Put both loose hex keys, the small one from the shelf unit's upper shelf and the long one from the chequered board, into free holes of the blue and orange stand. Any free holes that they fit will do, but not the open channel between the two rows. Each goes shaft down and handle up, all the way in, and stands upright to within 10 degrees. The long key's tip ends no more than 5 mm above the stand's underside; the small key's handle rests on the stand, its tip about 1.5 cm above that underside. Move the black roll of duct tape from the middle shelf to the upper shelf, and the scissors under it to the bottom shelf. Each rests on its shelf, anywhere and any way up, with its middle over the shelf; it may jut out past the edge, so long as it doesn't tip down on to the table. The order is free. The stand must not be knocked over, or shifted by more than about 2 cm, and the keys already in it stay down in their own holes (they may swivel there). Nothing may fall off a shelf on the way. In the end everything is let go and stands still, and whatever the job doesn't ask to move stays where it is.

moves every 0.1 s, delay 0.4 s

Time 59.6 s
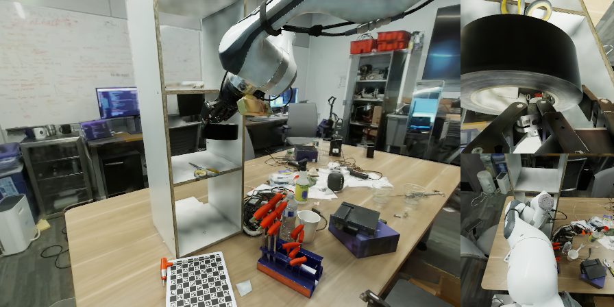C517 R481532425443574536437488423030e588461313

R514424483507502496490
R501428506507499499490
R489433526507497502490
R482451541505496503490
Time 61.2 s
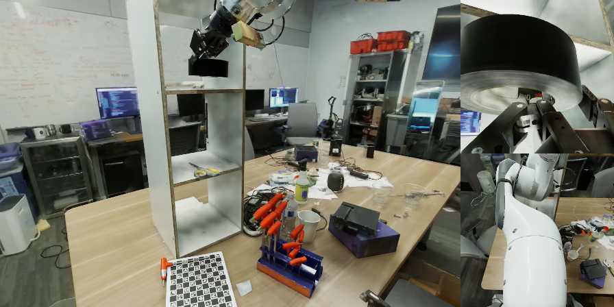C517 R472486432438569538447500415030e587463317

R491510515
R493508512500503499490
R495507511500503499490
R495508510501503499490
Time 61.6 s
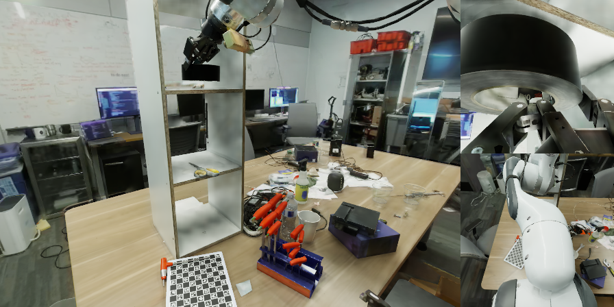C517 R466489440438570535450500413030e584467329

R496509510501503499490
R496509511501504499490
R496509511501504499490
R496508511501504500490
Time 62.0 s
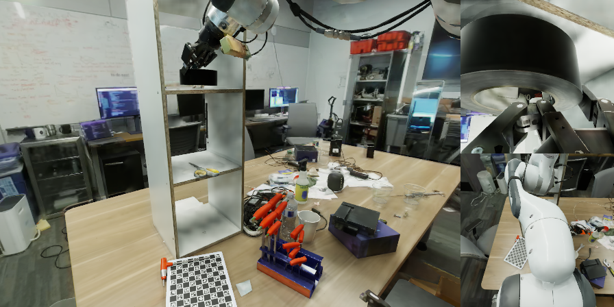C517 R464492441438570534451499413030e582469332

R496505511502504500490
R497504511502504500490
R498504510501504500490
R498504510501504500490
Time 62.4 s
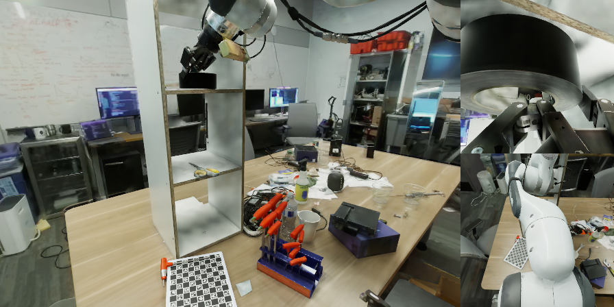C517 R463495441438571534451499413030e582470333

R498504510501504500490
R498504508501503500490
R499503506
R500503504
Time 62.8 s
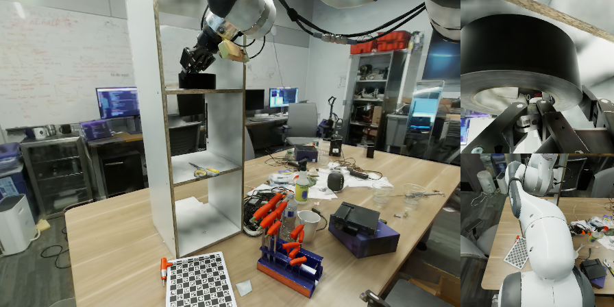C517 R463495442438571534451499413030e582470333

R500503502
R500503501
R501503500
R501503499
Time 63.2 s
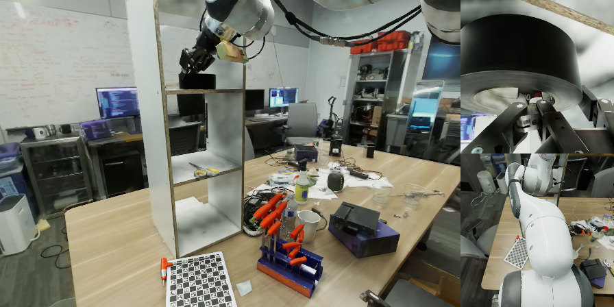C517 R462495444439570537449500414031e581471334

R501503499
R501502499
R501501499
R501501499500500499524
R501501499500500499524
R501501499500500499524
R501499499500500500518
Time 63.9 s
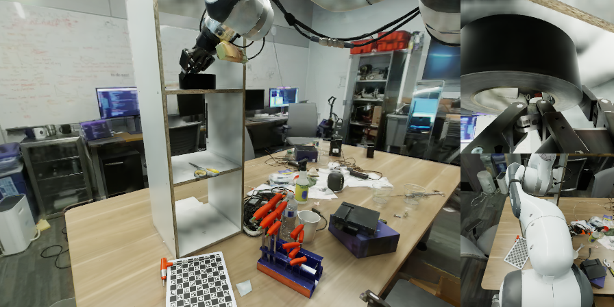C517 R462495444439570537448500414031e581471334

R500497498500500500510
R500496497
R500496497
R501496498
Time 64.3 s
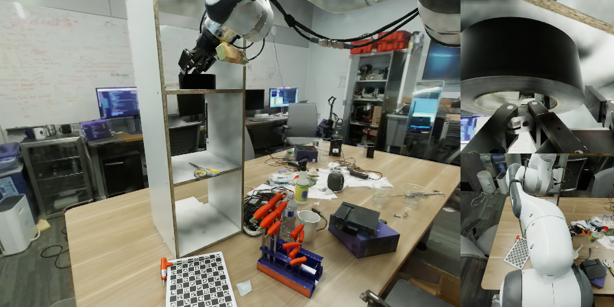C517 R462496445440571537448500414048e581471334

R501497498
R502499498
R502500498
R502500498
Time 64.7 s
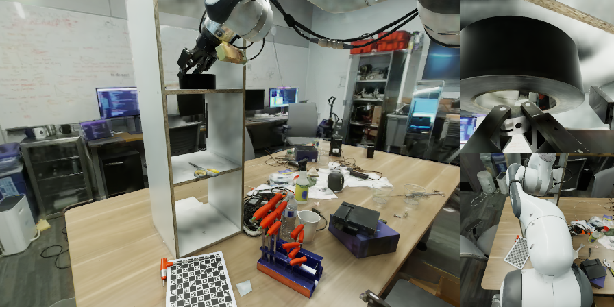C517 R462496444439570537448500414055e581471334

R502500498
R508487494499500499485
R514475490500501499485
R524475479501505497488
R532481470502509495500
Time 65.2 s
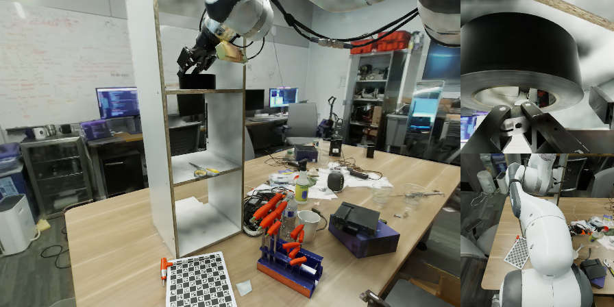C517 R462495444439570537448500414055e581471334

R538492462503512493500
R540511461501514490500
R540526463501515489500
R538535467500515489500
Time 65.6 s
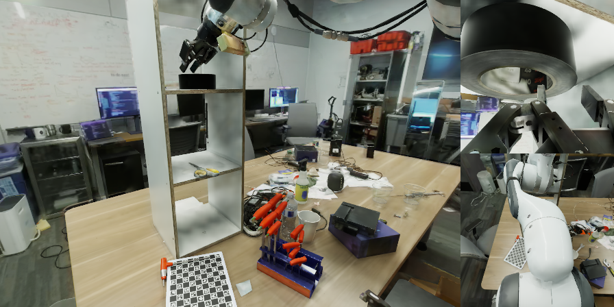C517 R464489442440570540446502416040e582469330

R530544476500513490500
R523549484500512491500
R517551490501510492500
R510539494501507495500
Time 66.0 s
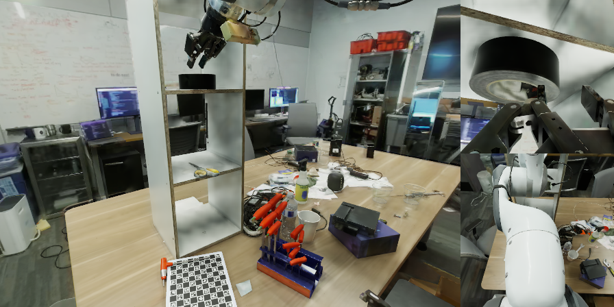C517 R473489432452574547436507423040e586463318

R506538497501506496500
R505539498502506496500
R504543499502507496500
R500535499502505498500
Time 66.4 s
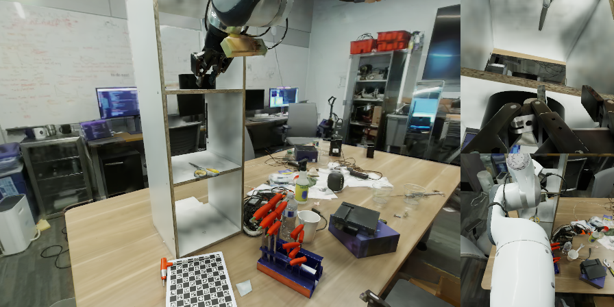C517 R480502427466579551428513432040e588461311

R498537500501504499500
R496540502501503500500
R496546504501503500500
R494537503
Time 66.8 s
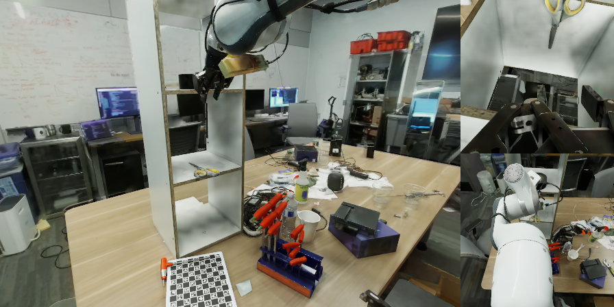C517 R483514427474580554424518438040e587461311

R493539504499501502500
R492540504499500504500
R492545505499500505500
R492537504500499504500
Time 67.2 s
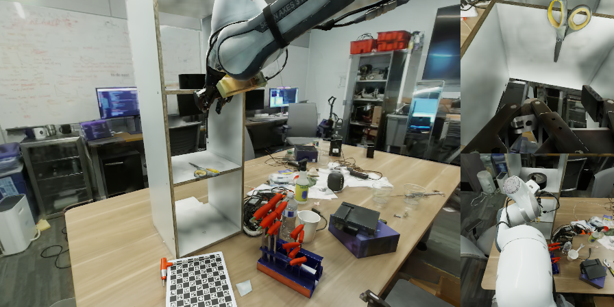C517 R485525427479580556421520442040e587461312

R492539504499497506500
R491539504499496508500
R491539505498496509500
R492537505498497508500
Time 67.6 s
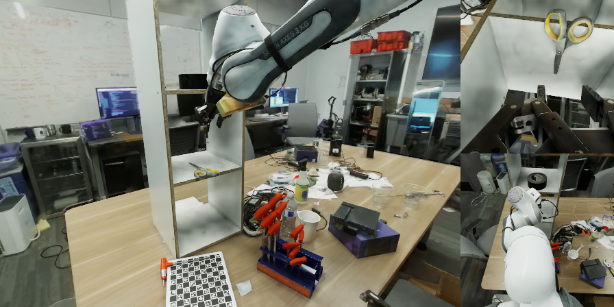C517 R485537428478580556419518444040e586462316

R492525504499497506500
R492520503500497506500
R492517503500497506500
R493516503500497506500
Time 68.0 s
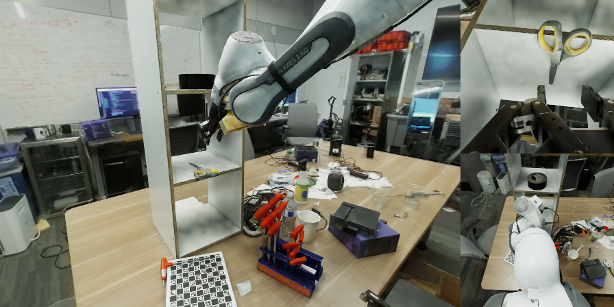C517 R485548429472579554419511442040e585464321

R494516503499497505500
R494514503499497505500
R494513503500497504500
R493512502500496504500
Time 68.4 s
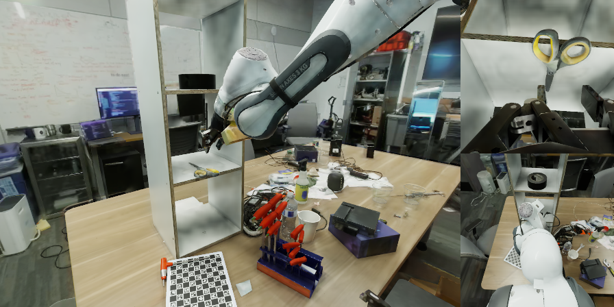C517 R484554430467579553420507440040e585465324

R493512502500496504500
R494511502500496504500
R494508502500496503500
R494505502500497502500
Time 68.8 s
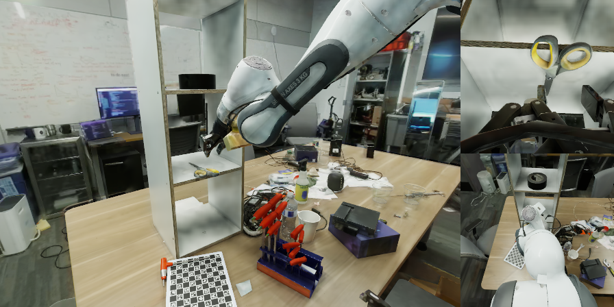C517 R484558431464578552420503440040e585466327

R494502501500497501500
R493501500501497501500
R493501500501497501500
R493501500501497501500
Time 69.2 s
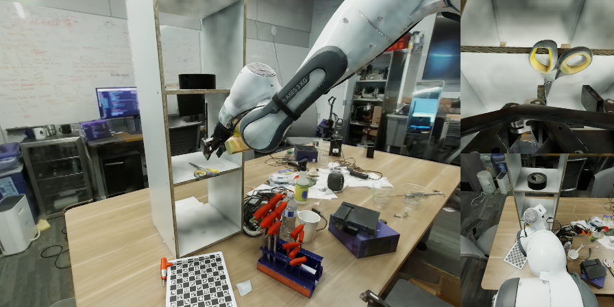C517 R484560431462577551420501439040e585467328

R494502500500497500500
R495502500
R497501501
R498499503
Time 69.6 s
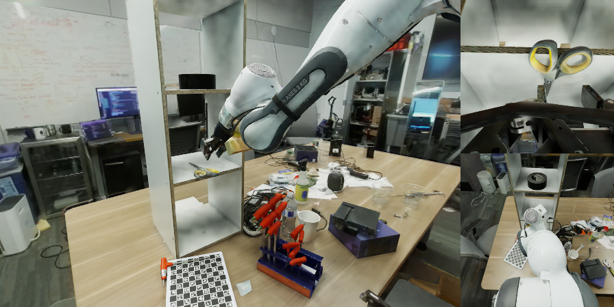C517 R483560431461577551421500439040e585467329

R499498503
R499498502
hold
hold
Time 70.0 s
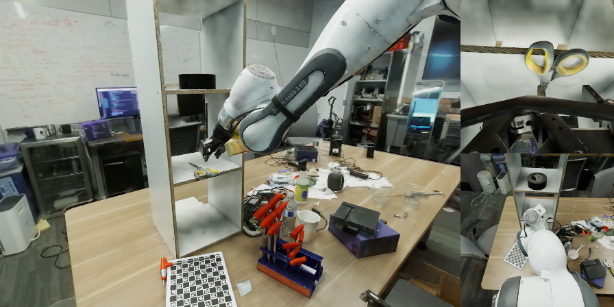C517 R482561431460577550422501437040e584468330

hold
hold
hold
R497511506499500499500
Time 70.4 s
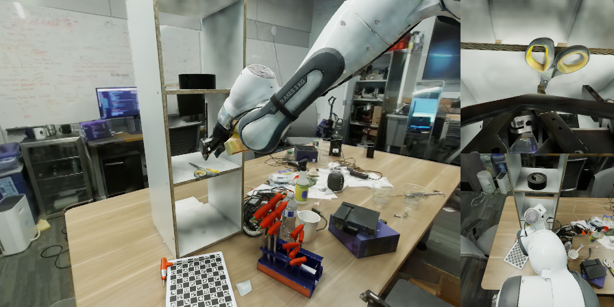C517 R482561431460577550422500437040e584468330

R493520512497500497500
R489528517496500496500
R487533520495500495500
R488531517497500496500
R490527514498500497500
R494523510
R496520507501500497500
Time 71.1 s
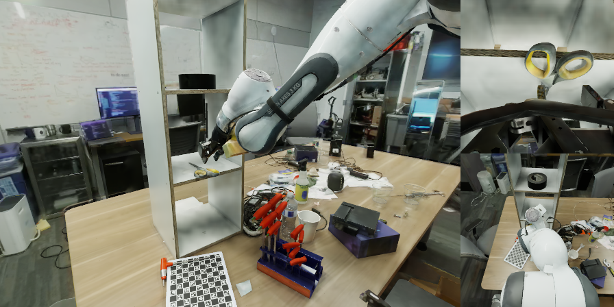C517 R481565433461579548422499437040e583470334

R498516505502500497500
R499513504
R499508503
R499504502
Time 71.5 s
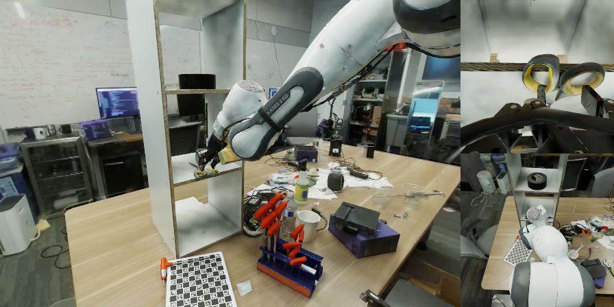C517 R478573437462581544422498437040e580475340

R499501502
hold
R499500501502501500460
R499500501502501500460
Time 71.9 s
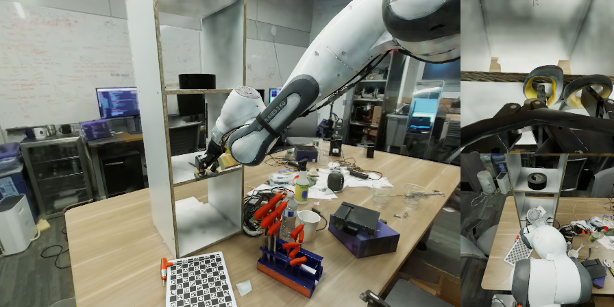C517 R478577437463582544423500436040e579477342

R499500500501501501463
R499500500500501501471
R500500500500501500476
R501500500500500500476
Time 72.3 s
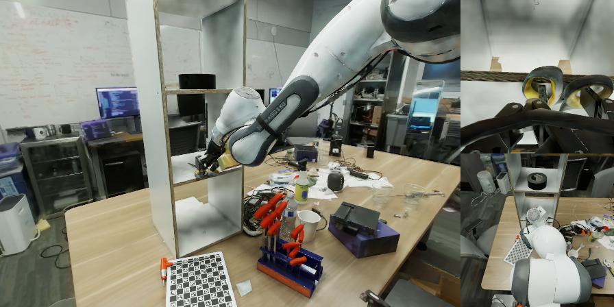C517 R478578438463581545423500436033e578477342

R501500500500500500477
hold
hold
hold
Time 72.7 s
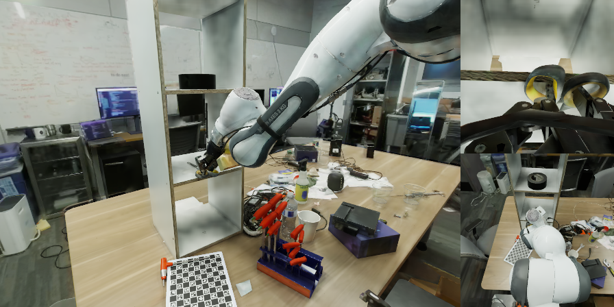C517 R477577438463581546422500437023e578477342

hold
R503491498
R504482495
R507480491
R510479488
R513483485
R514487483
R514490483
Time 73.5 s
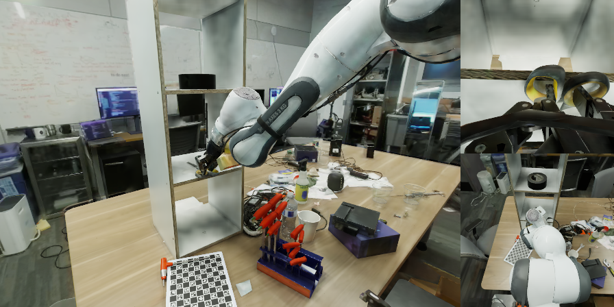C517 R477576438463581546422500437023e578477342

R514490483
R513490483
R512490485
R511491487
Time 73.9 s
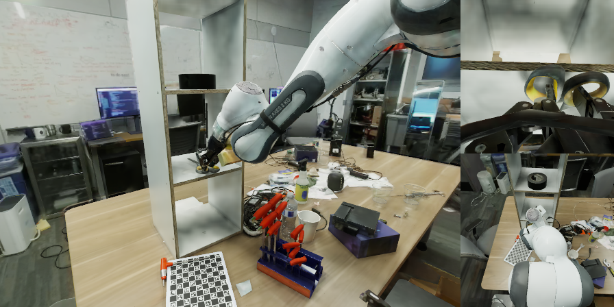C517 R478573437462580547422499438023e580475340

R509492489
R508493491
R507494492
R506494492
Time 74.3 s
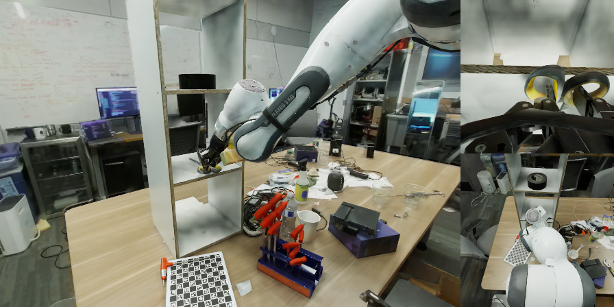C517 R480572434463580546422500438022e581473338

R506494493
R505494493
R504495495
R503498497
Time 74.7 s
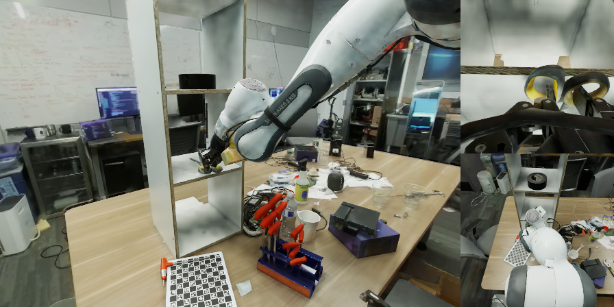C517 R481571434463581546422500438022e582472337

hold
hold
R500502501
R499501502
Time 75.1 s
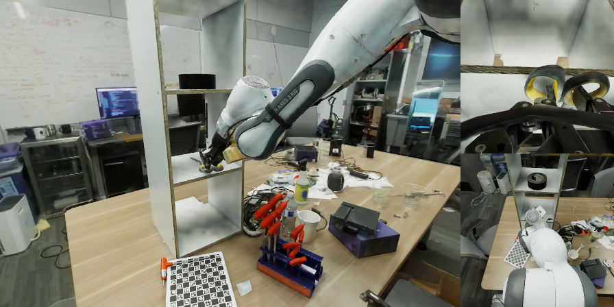C517 R482570432463581546422500437022e582471335

R499501502
R498501502
R498501502
R498500502
R498500502
R498500502
R498500502
R498500502
R498500501
R498501501
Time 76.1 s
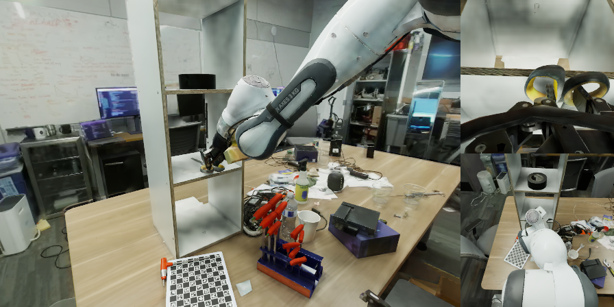C517 R483570432463581546422500437022e583470334

R498502500
R498502500
R499502500
R499501500
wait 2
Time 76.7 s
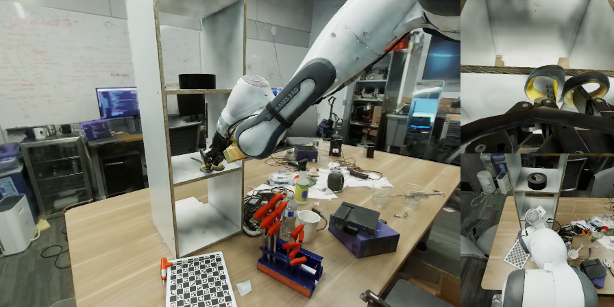C517 R483570432463581546422500437022e583470334

hold
R500495486498504498490
R501490471496508495490
R502489469496509495490
R506484461496513494490
R512483457497515493490
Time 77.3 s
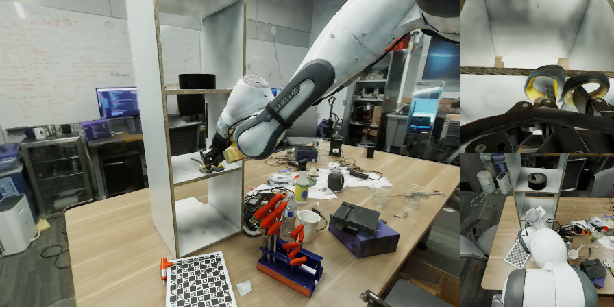C517 R482570432463581546422500437022e582470334

R517485452497517493490
R519487460499515494490
R522493460502516494490
R525499460505517495490
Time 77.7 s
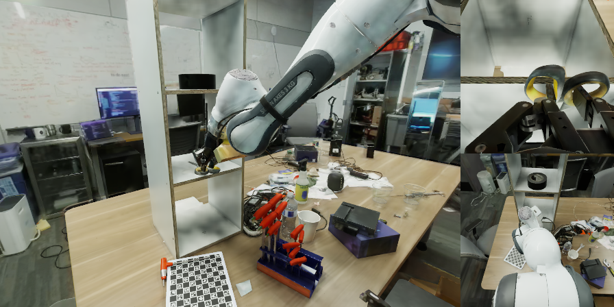C517 R479569423470585543418501442022e581469330

R525504457507518495490
R525513457507519496490
R525519460508520497490
R524524465508520499490
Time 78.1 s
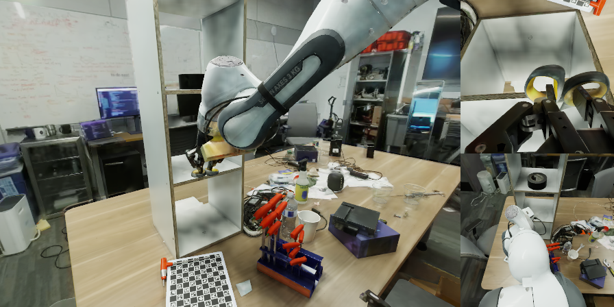C517 R480567411481588544411504454022e581465321

R520531484506517500490
R515535501504515501490
R510540515502513502490
R505534517501510502490
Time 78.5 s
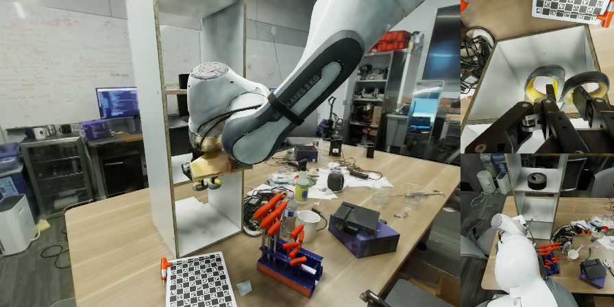C517 R484572398493586550405510470022e581464316

R500535523502509502490
R494534527502508503490
R492537531503508503490
R493531526502507502490
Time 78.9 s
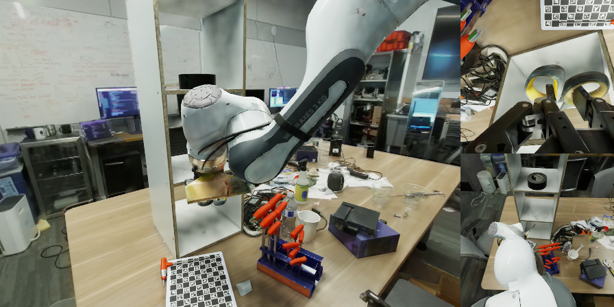C517 R488582395501585552402511484022e578465318

R492533528502507502490
R491533530503507502490
R491535533504507502490
R492530528504506502490
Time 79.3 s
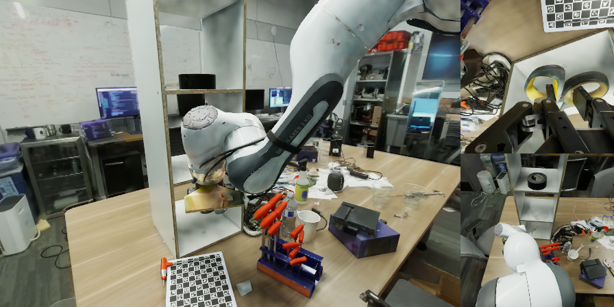C517 R488592402503585552401509491022e573470326

R492532529503506501490
R492533530504506502490
R491535534504506502490
R493527526504504501490
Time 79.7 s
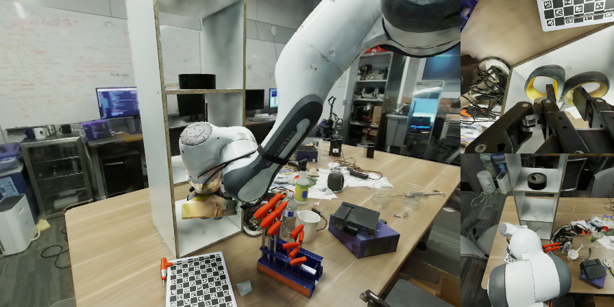C517 R486601409505585552400507498022e568476334

R492529527504504501490
R491530529504504502490
R491530530504504502490
R491534533504504502490
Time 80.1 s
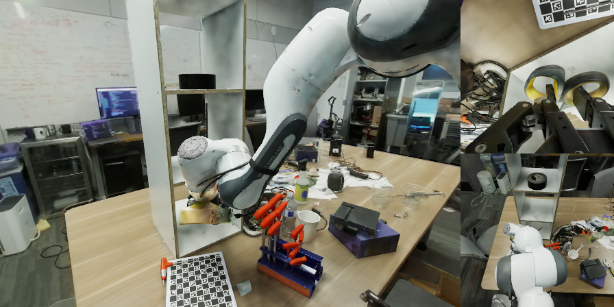C517 R484611416507585552400506503022e563484340

R490537534505504502490
R490535533505504502490
R489537533505503502490
R488538534505503503490
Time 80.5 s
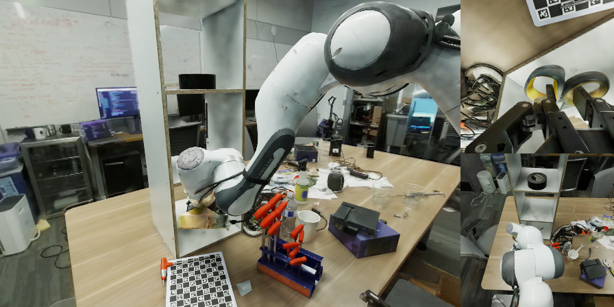C517 R482619423508585552400506507022e559492346

R488535533505503503490
R488535533505502503490
R488533531505502503490
R488529529505501503490
